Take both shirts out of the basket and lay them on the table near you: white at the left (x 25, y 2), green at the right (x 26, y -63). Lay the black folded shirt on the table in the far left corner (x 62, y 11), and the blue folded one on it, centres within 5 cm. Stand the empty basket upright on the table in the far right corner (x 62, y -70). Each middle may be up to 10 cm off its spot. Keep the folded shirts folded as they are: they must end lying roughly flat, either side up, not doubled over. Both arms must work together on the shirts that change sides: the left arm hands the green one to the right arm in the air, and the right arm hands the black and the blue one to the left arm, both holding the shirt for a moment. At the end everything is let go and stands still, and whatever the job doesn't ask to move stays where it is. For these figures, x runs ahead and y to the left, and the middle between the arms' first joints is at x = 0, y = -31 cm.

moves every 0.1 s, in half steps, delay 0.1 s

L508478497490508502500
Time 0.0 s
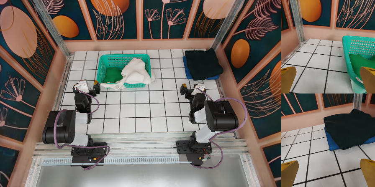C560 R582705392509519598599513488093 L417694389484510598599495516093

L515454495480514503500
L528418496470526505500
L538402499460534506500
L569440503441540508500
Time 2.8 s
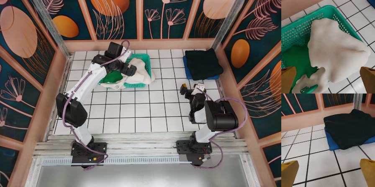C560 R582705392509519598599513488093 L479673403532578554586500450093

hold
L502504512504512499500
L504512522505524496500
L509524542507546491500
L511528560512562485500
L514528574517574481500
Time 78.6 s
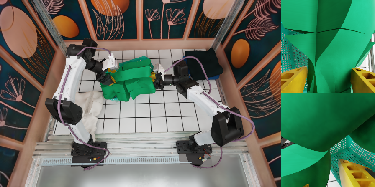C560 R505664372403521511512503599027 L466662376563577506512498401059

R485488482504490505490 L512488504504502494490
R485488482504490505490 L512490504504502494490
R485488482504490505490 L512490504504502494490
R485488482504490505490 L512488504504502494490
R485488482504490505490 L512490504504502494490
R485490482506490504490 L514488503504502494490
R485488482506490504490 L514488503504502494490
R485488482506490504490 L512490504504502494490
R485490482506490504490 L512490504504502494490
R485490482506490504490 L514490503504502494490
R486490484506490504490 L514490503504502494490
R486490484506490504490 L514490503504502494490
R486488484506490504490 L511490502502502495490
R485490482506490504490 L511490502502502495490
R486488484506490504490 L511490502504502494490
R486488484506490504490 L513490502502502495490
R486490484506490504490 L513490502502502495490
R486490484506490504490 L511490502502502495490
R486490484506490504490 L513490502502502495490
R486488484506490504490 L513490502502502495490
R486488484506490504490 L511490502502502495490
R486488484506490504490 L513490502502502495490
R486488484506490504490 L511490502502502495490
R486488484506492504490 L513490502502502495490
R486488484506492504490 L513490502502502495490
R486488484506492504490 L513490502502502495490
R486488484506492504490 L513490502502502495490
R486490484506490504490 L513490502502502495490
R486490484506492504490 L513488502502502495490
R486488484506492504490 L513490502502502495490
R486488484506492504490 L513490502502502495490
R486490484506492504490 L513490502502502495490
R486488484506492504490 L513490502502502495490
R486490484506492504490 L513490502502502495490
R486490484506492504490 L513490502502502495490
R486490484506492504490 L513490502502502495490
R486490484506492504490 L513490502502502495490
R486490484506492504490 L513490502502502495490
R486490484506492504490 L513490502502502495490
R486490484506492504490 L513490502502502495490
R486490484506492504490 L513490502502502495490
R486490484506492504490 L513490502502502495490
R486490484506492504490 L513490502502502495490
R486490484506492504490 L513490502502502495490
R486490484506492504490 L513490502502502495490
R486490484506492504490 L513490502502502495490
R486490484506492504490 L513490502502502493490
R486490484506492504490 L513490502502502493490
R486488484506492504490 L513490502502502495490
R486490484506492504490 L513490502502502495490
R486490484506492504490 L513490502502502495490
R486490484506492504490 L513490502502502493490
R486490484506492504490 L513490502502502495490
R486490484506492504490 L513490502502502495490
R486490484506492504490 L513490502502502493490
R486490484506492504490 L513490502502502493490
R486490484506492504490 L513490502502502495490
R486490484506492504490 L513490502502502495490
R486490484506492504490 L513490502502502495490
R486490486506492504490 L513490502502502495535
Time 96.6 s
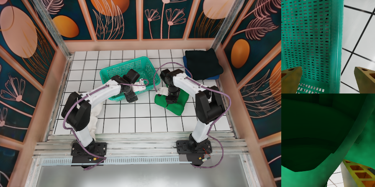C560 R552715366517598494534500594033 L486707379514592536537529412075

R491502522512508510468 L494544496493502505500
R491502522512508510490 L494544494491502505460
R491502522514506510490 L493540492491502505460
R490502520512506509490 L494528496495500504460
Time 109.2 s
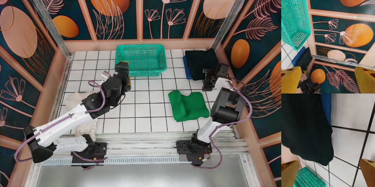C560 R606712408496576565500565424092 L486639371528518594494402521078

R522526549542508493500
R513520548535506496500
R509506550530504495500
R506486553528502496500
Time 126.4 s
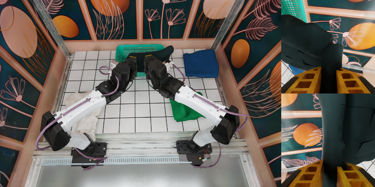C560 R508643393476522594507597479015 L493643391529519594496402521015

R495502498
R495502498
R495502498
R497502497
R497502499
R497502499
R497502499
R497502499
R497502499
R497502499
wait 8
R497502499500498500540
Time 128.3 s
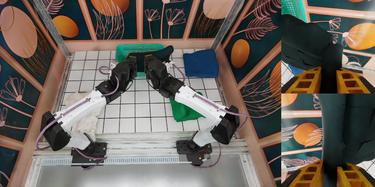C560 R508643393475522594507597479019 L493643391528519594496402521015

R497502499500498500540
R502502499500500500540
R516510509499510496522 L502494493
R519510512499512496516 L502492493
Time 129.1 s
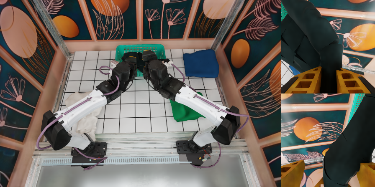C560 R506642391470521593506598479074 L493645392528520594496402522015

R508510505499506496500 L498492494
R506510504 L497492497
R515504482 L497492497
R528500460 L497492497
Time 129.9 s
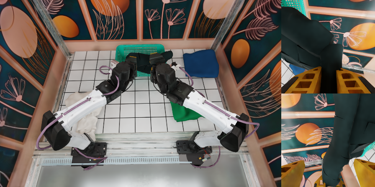C560 R525640387478525594515596478080 L492643391529519594495402521015

R614590523466462419509 L414484546503502501490
R594606519461450414505 L391484563
R581604520458442418506 L382486568501508504490
R575594526461440421500 L388488566499514504490
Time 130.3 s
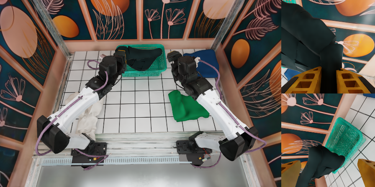C560 R547652393485546587548580465087 L473639401523517596493402519015

R565588540465440427505 L393488562501520504490
R560588549467442433500 L396480561503524503490
R554586561472444440500 L400482564505528502490
R550582573476448445500 L400492570505530502490
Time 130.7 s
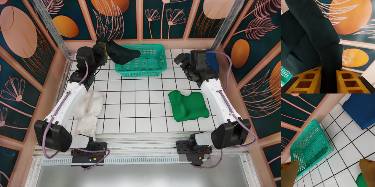C560 R565670404493568573581546464092 L445635412524515596494402517015

R542582582480450450500 L400508572503532503490
R539580590484454455500 L398512571505532502490
R539578596486456456500 L395506568508532504490
R542576604489458457500 L390498567512532504490
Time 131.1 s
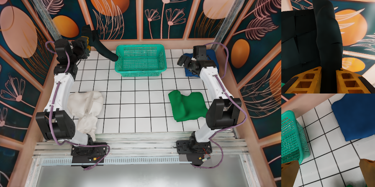C560 R575687418500579562595520475092 L422638422530517594494402519015

R544572612491462458500 L393502575514532503490
R548570617493464458500 L398512582514532503490
R551566611495468457500 L419540599512532504490
R553566606496470459500 L434562611510530503490
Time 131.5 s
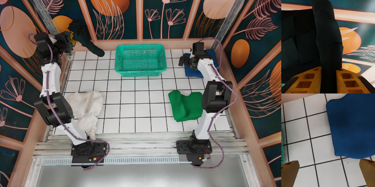C560 R582699432506582556599502487092 L404638433537513592495401516015

R546552586496476465500 L459586621507528502490
R537540572498480471500 L471600625504524501490
R521520546500486481500 L481612617506520498490
R508506529500490489500 L483626612504514494490
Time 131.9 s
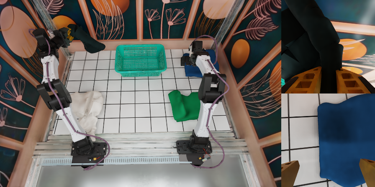C560 R588707442514583555599485497092 L396652454545510589497401513015

R502500518501492496500 L489634593504510492490
R499500515 L496634582504506488490
R498506513 L502632548496502489490
R498508511 L505628519488500491490
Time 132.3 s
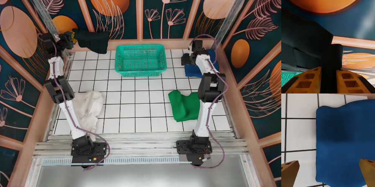C560 R589706444515582556599483499092 L393670464547508588494401513015

R497510510 L504606469471498498490
R497508503 L503594431460496502490
R497506499 L503584401453494504490
R497502497 L501562391458492507490
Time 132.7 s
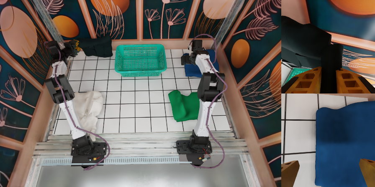C560 R589707445515582556599483499092 L397682455547522585493404529015

R495502498 L493574392462490505490
R495502498 L484600395462488501490
R497500497 L479620401463486498490
R497500497 L481624405464486496490
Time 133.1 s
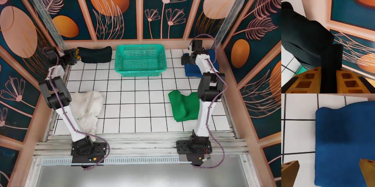C560 R589707444515582556599483499092 L395692439542536583493410543015

R497500497 L487616416469488496490
R496500499 L489618423471488496490
L488610436476488498490
L486602443482490498490
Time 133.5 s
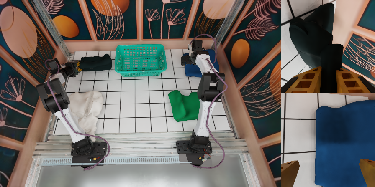C560 R589707444514582555599483499092 L395706428539545580488416553015

L488592453485490499490
L487610452480490497490
L489604457476490494490
L491600458474490492490
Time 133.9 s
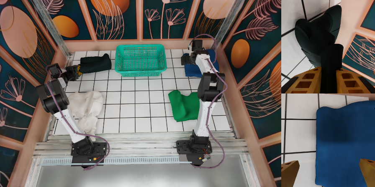C560 R589707444514582555599484500092 L394708426537542583491413548015

L491598458469490490490
L491598458469490490490
L491598458468490488490
L491598458466490489490
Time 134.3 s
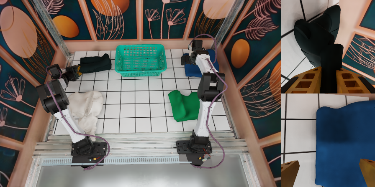C560 R589707444514582555599484500092 L394708426537541584492412547015

L492596460466490489490
L493596462466490489490
L493596462466490489490
R504522511 L499586451470490487490
R506544523 L506576440474490488490
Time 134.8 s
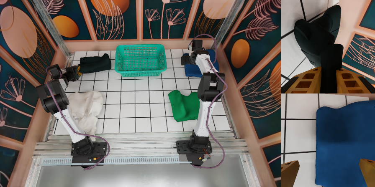C560 R589708445514582555599484500092 L394708426537540584492412546015

R507568525498498501500 L506576434477490489490
R509578524498496501500 L505574439477490489490
R509570512496496501500 L497578467477488489490
R506562500494498500500 L490580489474486488490
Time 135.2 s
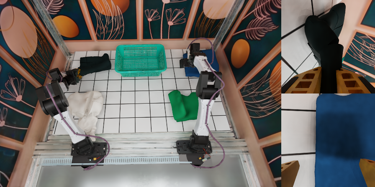C560 R589722445513586549599485502092 L395712419535542584490413548015

R504560488490498502500 L485570512475486490490
R501568478488498502500 L485564523475486490490
R500580470484498502500 L490548520481490490490
R498600460477500502500 L497534514487494492490
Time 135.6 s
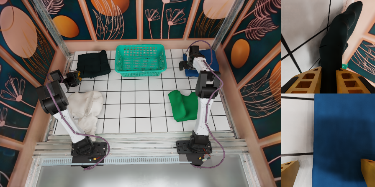C560 R589725445512587547599484503092 L391716421530547583486416552015

R498616452472500504500 L501532504488496491490
R498632441467500503500 L503534503488498491490
R498628441465500504500 L505532502488498491490
R497626437465500504500 L505532502488498491490
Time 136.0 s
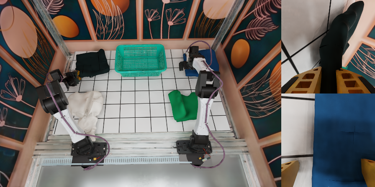C560 R589726446513587548599484503092 L391717421529547583485417553015

R496622436466500506500 L505528502491500493490
R496620436466500506500 L507520502494500496490
R496620436466500506500 L507508502
R496620436466500506500 L505500502
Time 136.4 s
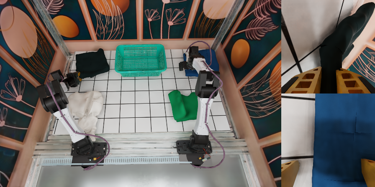C560 R589727446513587548599484503092 L391721421530550581482419556015

R496620436466500506500 L503498501
R496620436466500506500 L503496501
R496620436466500506500
R496620436466500506500
R495620434466500506500
R495620434466500506460 L503498501500502500528
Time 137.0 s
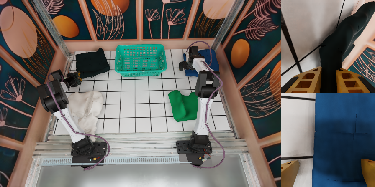C560 R589727446513587548599484504092 L391721422530550581482419556015

R495620434466502506460 L502498499500502500528
R488620432465500508461 L502498499500502500522
R484622427460500508481
R484622427460500508485
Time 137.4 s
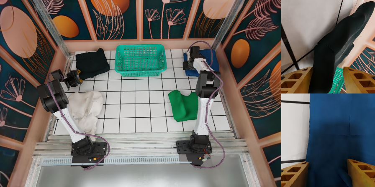C560 R592726447514585550598483502051 L391720422530550581482419556041

R484622427460500508485
R484622427460500508485
R484622427460500508490
R486622426460500508490
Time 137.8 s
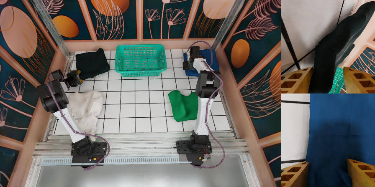C560 R592726447514585550598483502051 L391721422530551581482420557041

R484622427460500508490 L507498478
R484622427460500508490 L513496459
R484622427460500508490 L522488437503500501500
R484622427460500508490 L523468428506500504500
R484622427460500508490 L524438438507498514508
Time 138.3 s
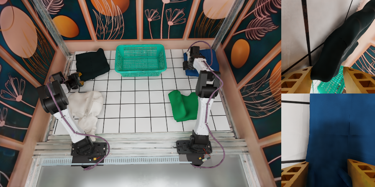C560 R592726447514585550598483502051 L395722414531553579482422559041

R486622426460500508490 L520408456513496523508
R484622427460500508490 L516386467513492531510
R484622427460500508490 L516386469510490535506
R484622427460500508490 L520402467504488535510
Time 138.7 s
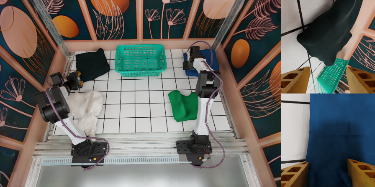C560 R592726448514585550598483502051 L399705409524549584491415552054

R484622427460500508490 L518416462499486532507
R484622427460500508490 L512438462496486529508
R484622427460500508490 L507450461494486525505
R484622427460500508490 L498478471493488517500
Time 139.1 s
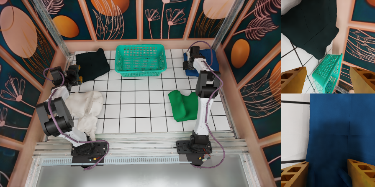C560 R592726448514585550598483502051 L404690406516549586502413549064

R484622427460500508490 L493494479494488513500
R484622427460500508490 L488502485496490508500
R486622426460500508490 L490500489498492507500
R486622426460500508490 L492496490500494506500
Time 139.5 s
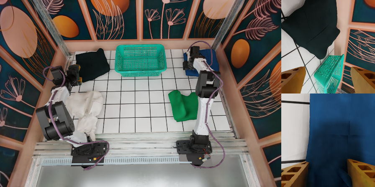C560 R592726448514585550598483502051 L404690405513552585503414552064

R484622427460500508490 L492494490502494506500
R484622427460500508490 L495494491501496504500
R484622427460500508490 L495496493
R484622427460500508490 L497500497
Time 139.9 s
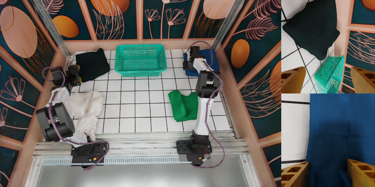C560 R592726448514585550598483502051 L403689404510551585504414551064

R486622426460500508490 L497504499
R486622426460500508490
R484622427460500508490
R484622427460500508490
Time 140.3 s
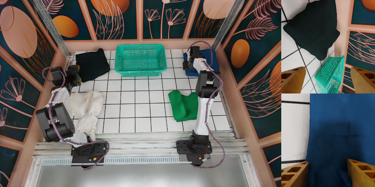C560 R592726448514585550598483502051 L403689404510552585504414551064

R487598439470500506490
R489574453481500505490
R494542472493500505490
R497510491506500504490
R501478496508500504490
R503448501511500502490
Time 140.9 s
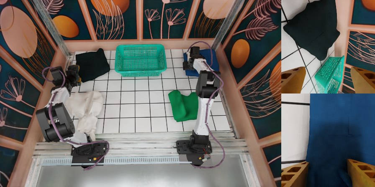C560 R592726448514584552598482501051 L403689404510552585504414551064

R503418497510500503490 L521484494504506499500
R505390496510498503490 L541468490506510498500
R507358491510498505490 L568444482510518498509
R511328490513500506490 L594426477513524495509
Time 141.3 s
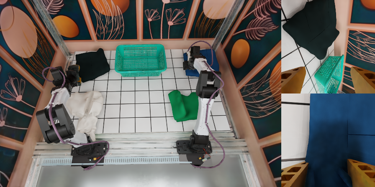C560 R592723447513585550599484502051 L406686402511550586506413549068

R513308483515500507490 L605422473512528493511
R509304473517500511490 L610428469511530490506
R502306463516500515490 L610432469509532488509
R495310455515498518490 L612432468508532487506
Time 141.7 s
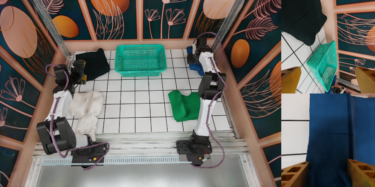C560 R594702446509584553599488501051 L421672399523541588513409539081

R488312449515498518490 L617426471508532487508
R482312443518498519490 L620416472510532486505
R471314432521496516490 L625406476512534485506
R464314424524494513490 L627402480512534487500
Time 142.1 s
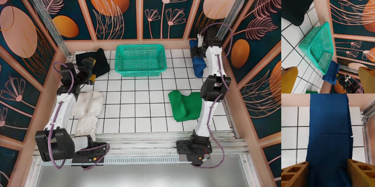C560 R592683440502583556600496503051 L439664395538537585517407533089

R451320416524492508490 L634406482512536485500
R437326412525488506490 L636412483510536486500
R422344407523484505490 L641418485508536487500
R403364401518480504490 L642426492506536487500
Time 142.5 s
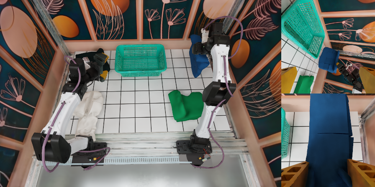C560 R585662427496579561600498508051 L465649391559528576519404521091

R392392394510476503490 L636440500502532489500
R390420389503476501490 L627448503502528489500
R392442388496474501490 L604454505501522491500
R394452389496476499490 L583456506503518490500
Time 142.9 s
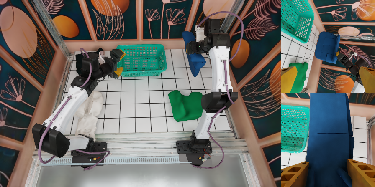C560 R566652414487580558597499523051 L485643389573525564519403516091

R394454394498476501490 L548464508504508492500
R395454397500476500490 L525474510502502493500
R394456406503476501490 L512480510500500494500
R397458416504476501490 L509480512502500493500
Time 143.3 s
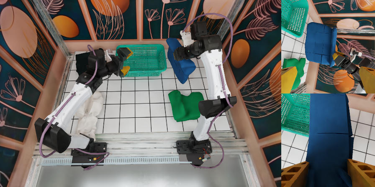C560 R546650400477584550592501540051 L488642389574524562519403516091

R395460427510476503490 L509480512
R394456436514476503490 L509480512
R396452446519476506490 L508482510
R398452452522476507490 L506484506
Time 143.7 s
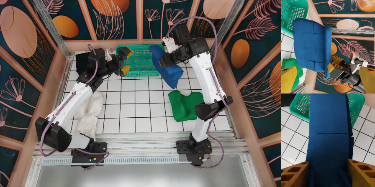C560 R528651391469585543584503555051 L489641390575524562517403516091

R414452467522480507490 L505486502
R427452480522486509490 L504492501
R460454500520496510490 L504496499
R481466511517502507490
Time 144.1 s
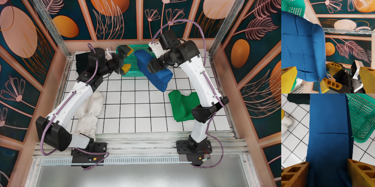C560 R516648384462583541576503565051 L489639390575522563516402515091

R494472519515506505490
R498472518515506505490
R499472515515506505490
R498472513515506505490
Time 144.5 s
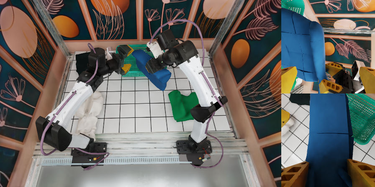C560 R515648385462583542576502565051 L489639390575521562516402515091

R498472513515506505490
R497472510513504506490
R497476503510502505490
R499480498508500504490
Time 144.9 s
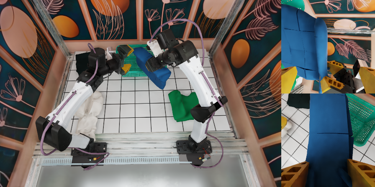C560 R515647387463581546578500563051 L489639390575521562516402515091

R501484496505498502490
R504486492
R504488492
R504492494
